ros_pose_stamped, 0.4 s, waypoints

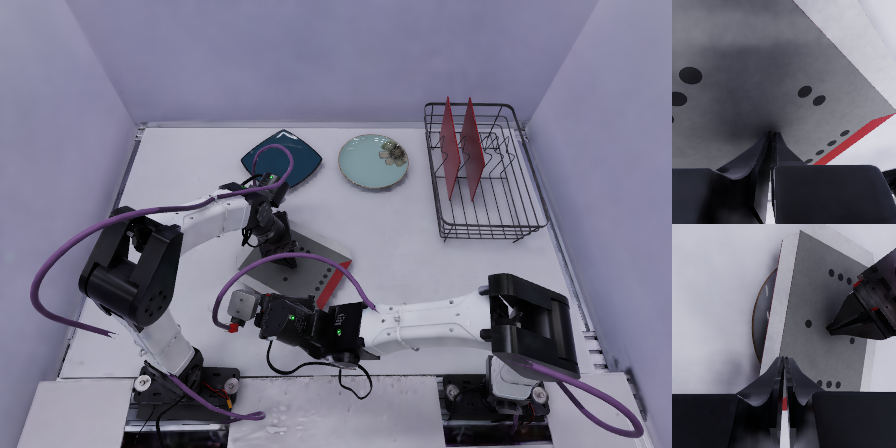R 143 120 104, 54 60 -59, 82 -25 51, 0. L 267 119 42, 13 -28 -95, 26 -92 30, 0. Camera -129 14 855, 52 1 -85, 3 -100 1
right_pose: {position: {x: 0.1432, y: 0.1200, z: 0.1036}, orientation: {x: -0.647, y: -0.614, z: -0.452, w: 0.033}}
right_gripper: {position: 0.0000}
left_pose: {position: {x: 0.2670, y: 0.1188, z: 0.0418}, orientation: {x: 0.978, y: 0.138, z: 0.043, w: 0.149}}
left_gripper: {position: 0.0000}

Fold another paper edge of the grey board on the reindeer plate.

right_pose: {position: {x: 0.1333, y: 0.1253, z: 0.0778}, orientation: {x: -0.755, y: -0.513, z: -0.406, w: -0.041}}
left_pose: {position: {x: 0.2542, y: 0.1368, z: 0.0217}, orientation: {x: 0.986, y: 0.133, z: 0.026, w: 0.098}}
